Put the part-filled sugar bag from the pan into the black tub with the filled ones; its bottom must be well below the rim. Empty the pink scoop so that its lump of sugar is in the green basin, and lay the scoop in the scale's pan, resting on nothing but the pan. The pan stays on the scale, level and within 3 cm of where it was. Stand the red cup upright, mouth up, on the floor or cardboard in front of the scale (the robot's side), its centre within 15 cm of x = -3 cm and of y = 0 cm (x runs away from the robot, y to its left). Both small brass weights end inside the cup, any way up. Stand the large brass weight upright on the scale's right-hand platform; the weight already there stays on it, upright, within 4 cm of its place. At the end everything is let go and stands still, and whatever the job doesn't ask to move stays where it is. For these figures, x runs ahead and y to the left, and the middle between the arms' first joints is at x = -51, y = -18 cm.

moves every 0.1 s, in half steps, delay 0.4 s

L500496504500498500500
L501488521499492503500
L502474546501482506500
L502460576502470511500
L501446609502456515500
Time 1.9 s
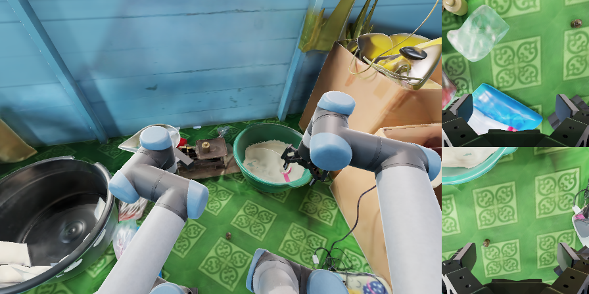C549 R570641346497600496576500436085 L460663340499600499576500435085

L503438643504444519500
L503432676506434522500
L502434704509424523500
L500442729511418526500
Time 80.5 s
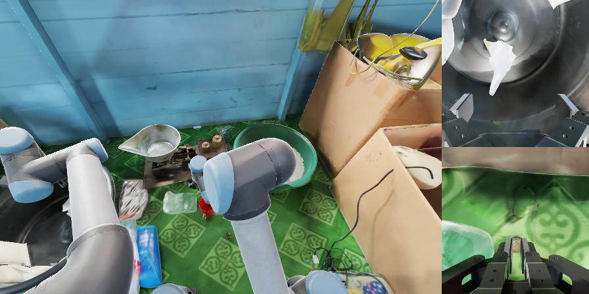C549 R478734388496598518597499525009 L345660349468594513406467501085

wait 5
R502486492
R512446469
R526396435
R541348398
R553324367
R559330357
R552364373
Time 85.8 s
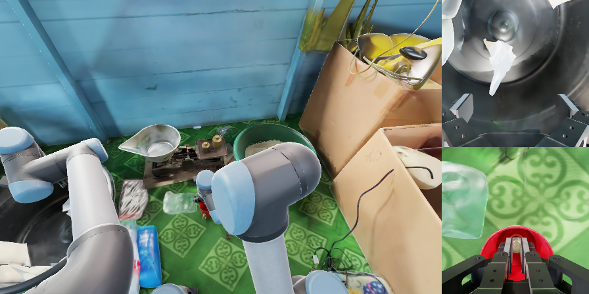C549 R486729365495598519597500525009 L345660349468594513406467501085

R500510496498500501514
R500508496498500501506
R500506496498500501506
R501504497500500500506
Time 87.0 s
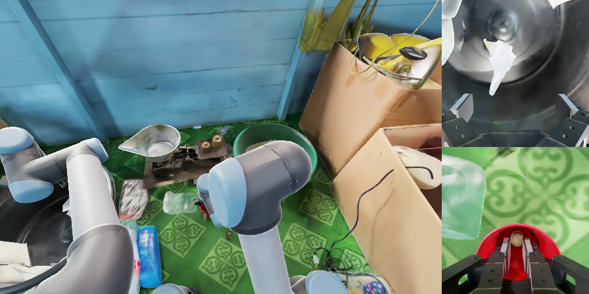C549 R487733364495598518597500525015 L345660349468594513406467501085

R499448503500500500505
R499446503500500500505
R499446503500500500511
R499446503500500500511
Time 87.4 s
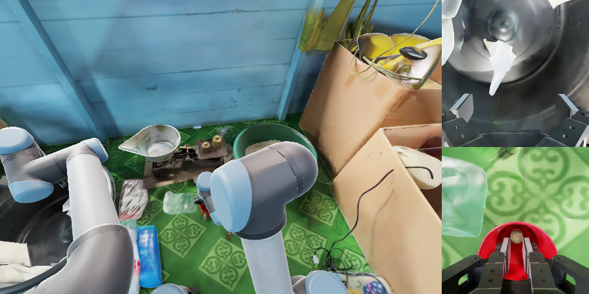C549 R487730364495598518597500525015 L345660349468594513406467501085

R498444504501500502512
R498444504503500501511
R499444505503500501511
R499444505503500501511
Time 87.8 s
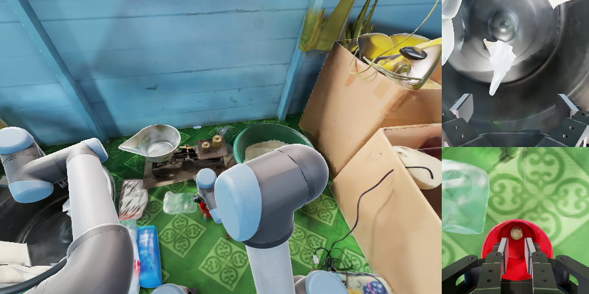C549 R487724364496598518597500525020 L345660349468594513406467501085

R499456505501500502505
R497466507501500502505
R497476507
R497482507
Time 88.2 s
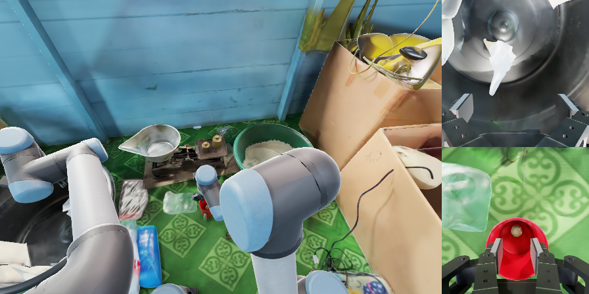C549 R487719364496598518597500525031 L345660349468594513406467501085

R497486507
R499488505
R498490504
R498494504
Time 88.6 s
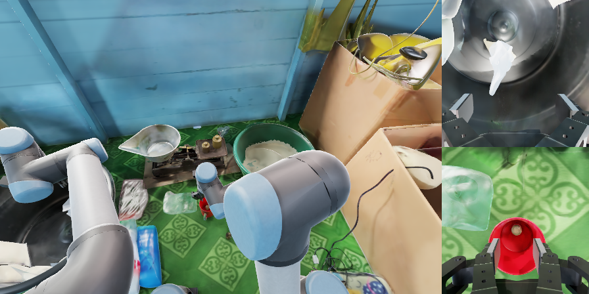C549 R487716364495598518597500525036 L345660349468594513406467501085

R498496501
hold
hold
hold
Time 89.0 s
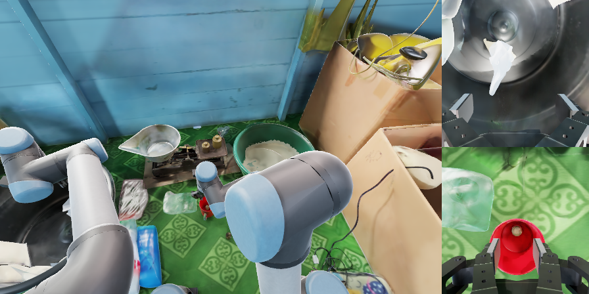C549 R487714364495598518597500525036 L345660349468594513406467501085

hold
R539526465487500494500
R619570379458500485500
R687602284428500478500
R672590301435500481500
R630564340450500486500
R605546353455500492500
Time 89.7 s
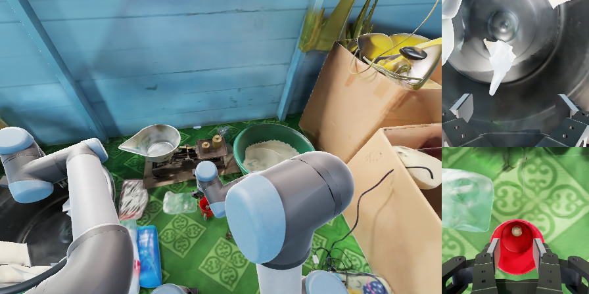C549 R488714364495598517597500525036 L345660349468594513406467501085

R567528399471500494500
R546520430479500496500
R526512458487500498500
R514506477493500500500
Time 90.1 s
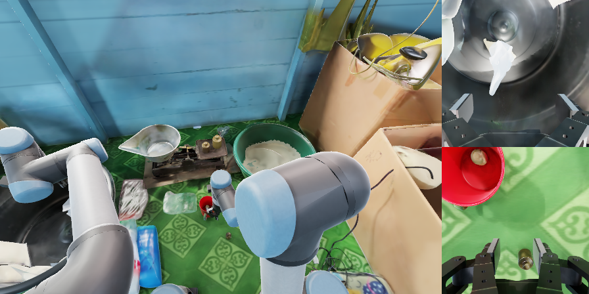C549 R507725342503600492597499525036 L345660349468594513406467501085

R507504489
R505502492
R501502495
R501500497
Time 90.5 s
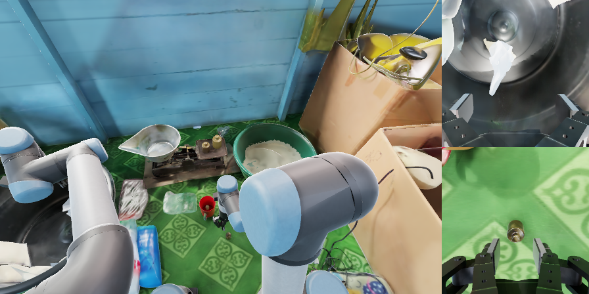C549 R513728333505598483597500526036 L345660349468594513406467501085

hold
hold
hold
hold
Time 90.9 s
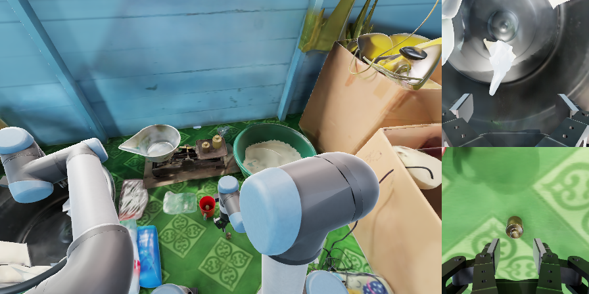C549 R514728332505598481597500526036 L345660349468594513406467501085

R499510498
R498522497
R497534495
R498542492
R498546489
R500548488
R500544488
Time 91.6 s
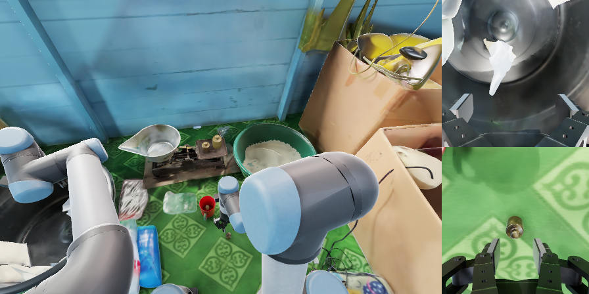C549 R514729332505598481597500525036 L345660349468594513406467501085

R500540488
R499534491
R499530491
R500522493
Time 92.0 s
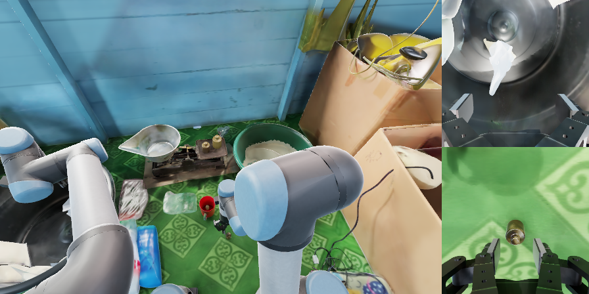C549 R514733331505598482597500525036 L345660349468594513406467501085

R500516493
R500510496500500500464
R500506496500500500464
R500504496500500500464
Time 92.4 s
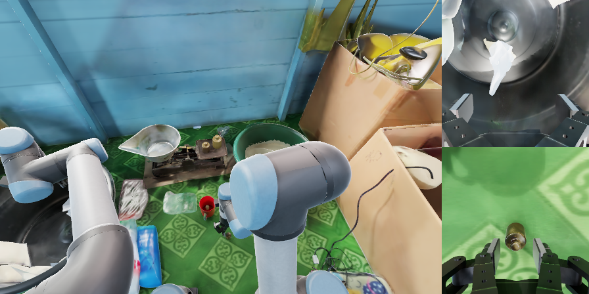C549 R514737330505598482597500525036 L345660349468594513406467501085

R500504496
R500504496499500498479
R500498496499500498489
R500498496499500498489
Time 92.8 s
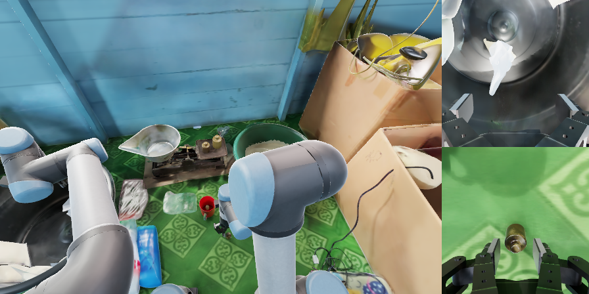C549 R514738330504598482597500525029 L345660349468594513406467501085

R500498496499500498489
hold
hold
hold
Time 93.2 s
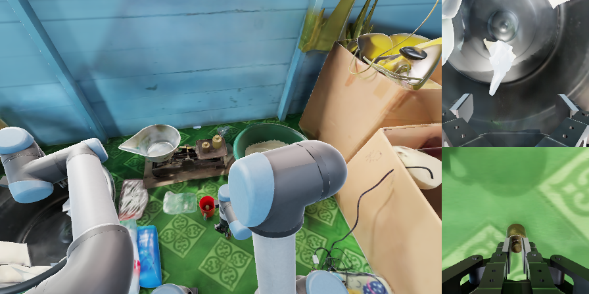C549 R514738330505598482597500525012 L345660349468594513406467501085

hold
R501488502
R501478502
R499468503
R499462503
R499458503
R500456504
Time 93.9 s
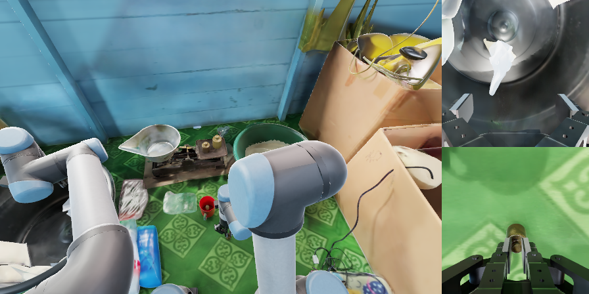C549 R514738329505598481597500525012 L345660349468594513406467501085

R499456505
R499456505
R499464505
R499474505
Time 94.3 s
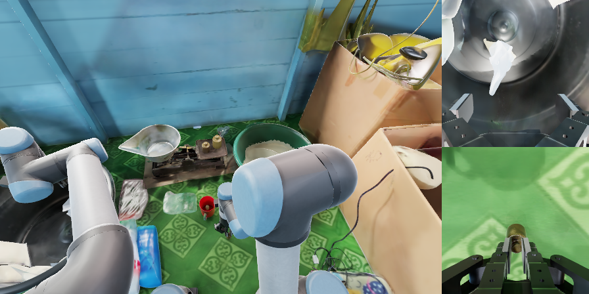C549 R514734329505598481597500525012 L345660349468594513406467501085

R499484505
R499490505
R499494505
R500496504
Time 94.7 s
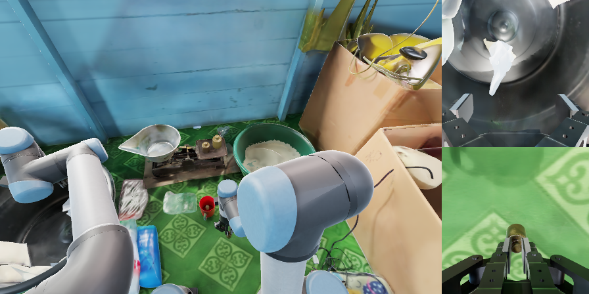C549 R514730329505598481597500525012 L345660349468594513406467501085

R499498503
hold
hold
hold
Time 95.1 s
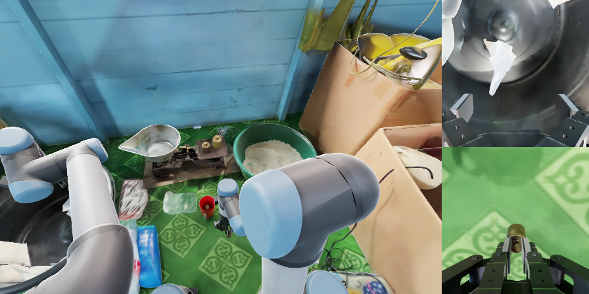C549 R514728329505598481597500525012 L345660349468594513406467501085

hold
R495496510500498500490
R478484537500490500490
R455462572500480500490
R427436607498468501490
R403408633498458501490
R387384641498452501490
R382370634498450501490
